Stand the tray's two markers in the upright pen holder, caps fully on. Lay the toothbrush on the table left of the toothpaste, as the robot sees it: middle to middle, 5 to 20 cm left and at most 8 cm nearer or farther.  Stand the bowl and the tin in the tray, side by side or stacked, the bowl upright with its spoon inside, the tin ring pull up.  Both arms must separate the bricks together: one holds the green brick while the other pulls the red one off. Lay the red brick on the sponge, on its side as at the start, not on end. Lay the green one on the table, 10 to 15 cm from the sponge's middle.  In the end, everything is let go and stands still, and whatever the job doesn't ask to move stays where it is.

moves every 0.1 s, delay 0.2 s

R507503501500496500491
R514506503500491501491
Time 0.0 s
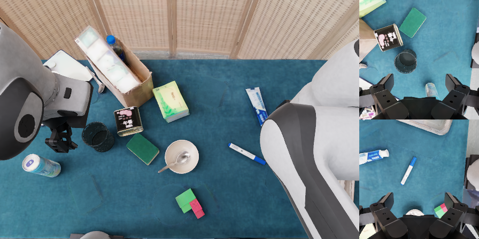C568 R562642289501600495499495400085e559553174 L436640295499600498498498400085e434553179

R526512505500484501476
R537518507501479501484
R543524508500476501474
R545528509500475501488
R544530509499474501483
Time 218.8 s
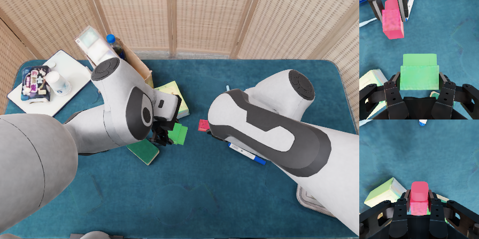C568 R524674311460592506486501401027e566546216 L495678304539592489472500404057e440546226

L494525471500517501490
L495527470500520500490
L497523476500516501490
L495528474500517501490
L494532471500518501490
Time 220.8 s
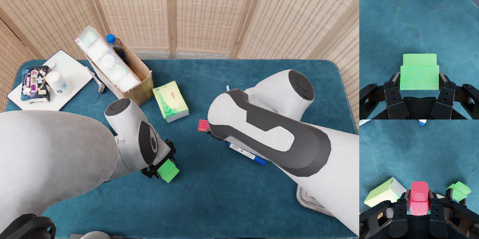C568 R524674311460591506486501401027e566546216 L489705282531591471433499426057e450551240

L502508502501500501521
L501505501500500501521
L500502501500500500518
L500499501500500500505
L499498501
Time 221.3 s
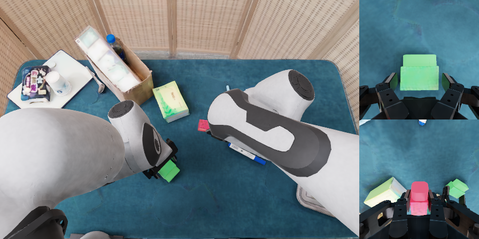C568 R524674311460591506486501401027e566546216 L489708282530591472432499426076e451552241

L499497500
L499498500
L499498500
L499498500
L499498500
L499498500
L496491502
L494484504
L489470507
L484458509
L485459506
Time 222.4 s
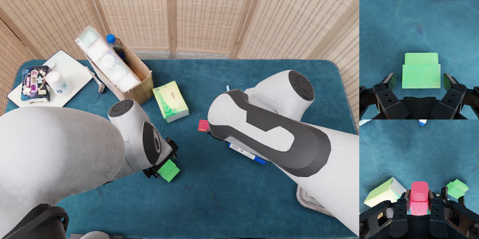C568 R524674311460591506486501401027e566546216 L489707284530592473432500426078e451552241

R495500499500498501490 L478457502500497501500
R490502498500496501490 L471458498500496502500
R487503498500495500490 L466460494499495503500
R479506497499492499490 L461461491499494504500
R473508496499490499490 L458462490500493504500
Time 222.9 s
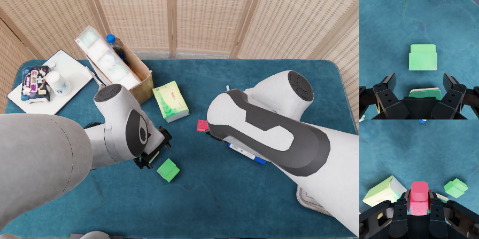C568 R522674310459591506489501401027e566546217 L482693289530592475434501425078e442548230

R468511496499488499490 L456464489500493504500
R476511499498491498490 L467473488500495503500
R471514501498490497490 L467474488500494504500
R466516503498488497490 L465473488500494505500
R457518503498485497490 L460471489499493506500
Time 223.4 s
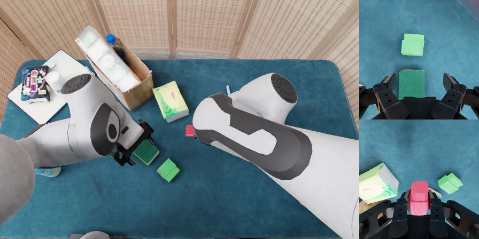C568 R513675307457590502499502400027e564546218 L470683290529593479439501421078e433545218

R466516504498488497490 L468476489499495504500
R464517503497487497490 L466475490499494504500
R462518502497486497490 L464474489499494505500
R456518501497484498490 L459472489499493506500
R465515503497488498490 L468477490499495505500
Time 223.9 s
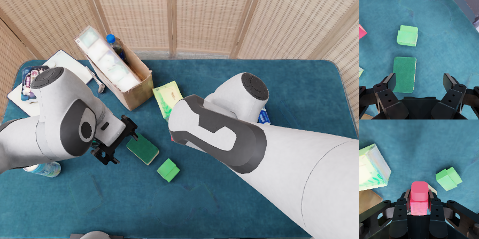C568 R501678305459591497514504401027e557546223 L459675290527594481444499417078e429545206

R462517502497487498490 L467475491499494505500
R460518501497486498490 L465474491499494506500
R454518500497484499490 L459471492499493507500
R464516501496487498490 L467476493499494505500
R461518501496487498490 L467475493499494505500
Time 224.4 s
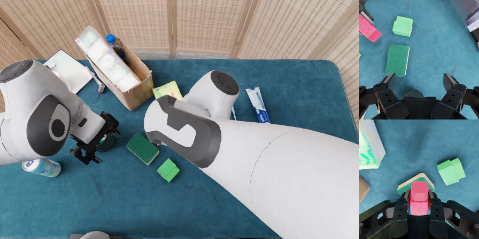C568 R488681303460591491531504405027e548548227 L448667289524595483450497414078e428547196

R459520501497486498490 L466475492498494505500
R454521499497484499490 L463473492497493506500
R460533500497487499490 L463473493497493506500
R468545501496490499490 L464474493497494506500
R480542503496494498490 L474482493498495505500
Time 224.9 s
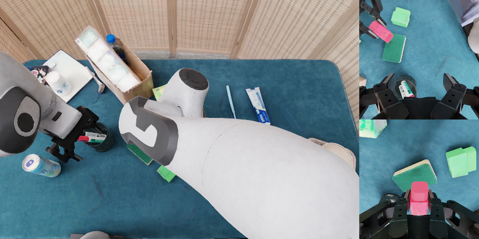C568 R473685300463591484548504412027e538552232 L435657289522596484456495410078e428549189

R489540505497496498490 L481487492498496505500
R493535507497498499490 L486492491498497504500
R494527507 L490495491497498504500
R494522507 L491496491497498504500
R494516507 L492496491498498504500
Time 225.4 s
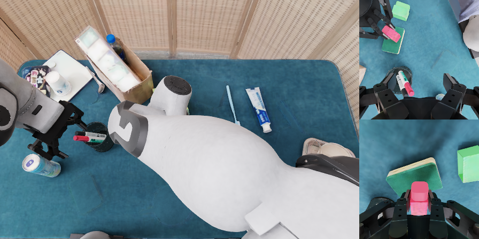C568 R469696299465592480553501415027e529556237 L430653290521597485459495409078e429549187

R494512506 L492496491498498504500
R494509506 L492496491498499503500
R495508506 L492496491498499503500
R495508506 L494496493498499503500
R495509506 L496497495
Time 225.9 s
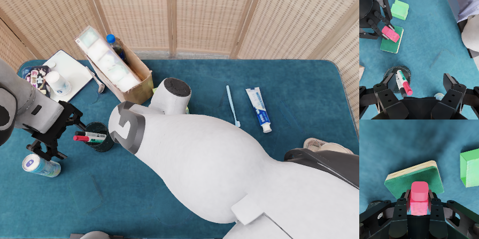C568 R469698299465592480553501415027e527558239 L429653289520597484460493409078e429549187

R496509505499500500523 L498498498
R497508503499500499523
R498505502499500499523
R498501500499500500515
R499498499
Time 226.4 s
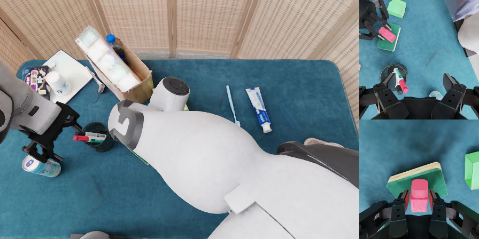C568 R468701301465591479553501415042e526559241 L428651288518597483461491408078e429550185

R500496498
R501496498
R501496497
R501496497
R501496497
R501496498
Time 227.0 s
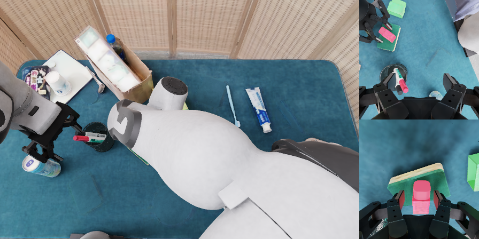C568 R468702301466592479553500415050e525560242 L428651288518597483461491408078e429550185

R500496498
R503489500
R506482502
R512470504
R518460504
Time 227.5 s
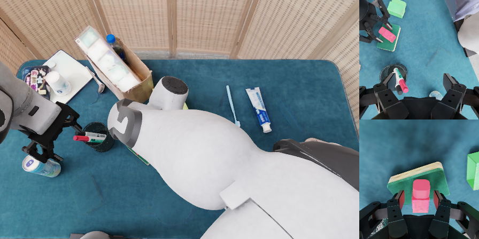C568 R468701301465591478553500415050e526560241 L428651288518597483461491408078e429550185

R519464502
R520463498
R521467494
R520471492500499497500
R519475492500499497500
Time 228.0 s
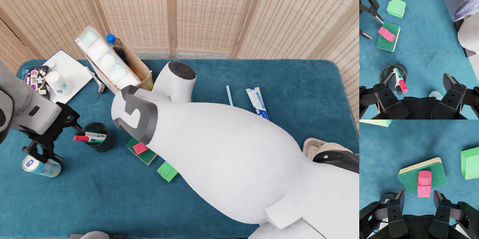C568 R470688305463590479552501415050e533555238 L428652287518597483461491408078e429550186

R517480493500499497500
R516484493501499497500
R514488494501500496500
R513491493500500496500
R513492493500500497500
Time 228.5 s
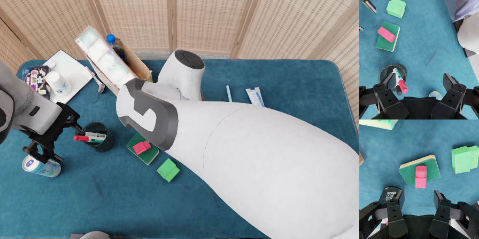C568 R474678305463590479553502415050e539551233 L428652287518597482461491408078e429550186

R512493494500499497500
R513493495500499497500
R513494495500499497500
R511496495500500497500
R510499495501500497500
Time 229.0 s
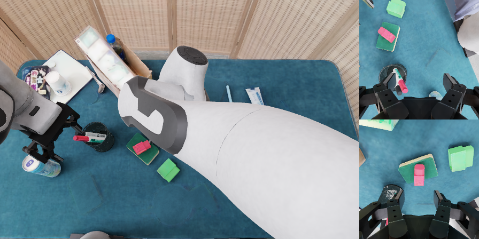C568 R475675304463590478553501415050e542550231 L428652287518597482461491408078e429550186

R509501495501500496500
R509502495501500496500
R509502495501500496500
R506501496
R504500497
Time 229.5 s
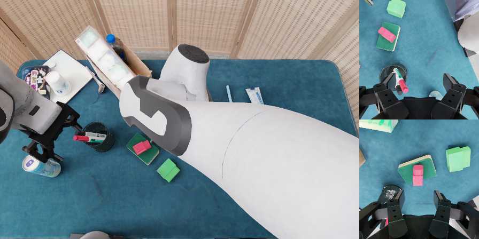C568 R477674304465591478553500415050e543549231 L428652288518597483461491408078e429550186

hold
hold
R499501502
R498501502
R498502501
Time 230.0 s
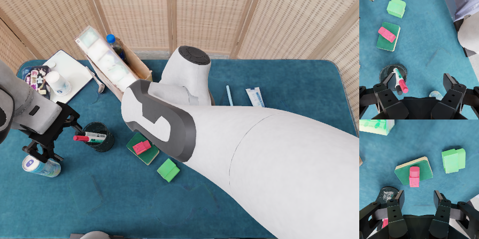C568 R478674303466591478553500415050e545549230 L428652288518597483461491408078e429550186

R499502501
hold
hold
hold
hold
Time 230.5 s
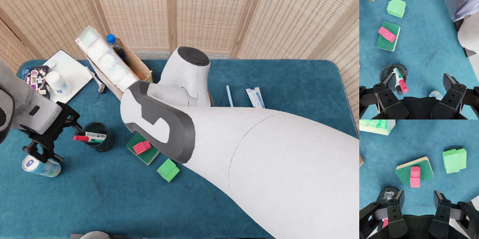C568 R478674303466592479553500415050e545549229 L428652288518597483461491408078e429550186

hold
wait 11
R499499501
R498499501
R498499501
R498499501
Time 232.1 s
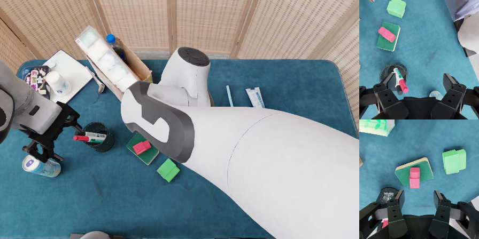C568 R478674303466592479553500415050e544549230 L428652288518597483461491408078e429550186

R498499501
R499499501
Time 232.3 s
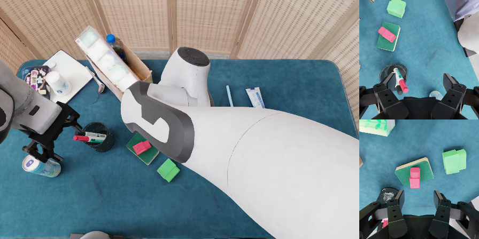C568 R478674303466592479553500415050e544549230 L428652288518597483461491408078e429550186

done
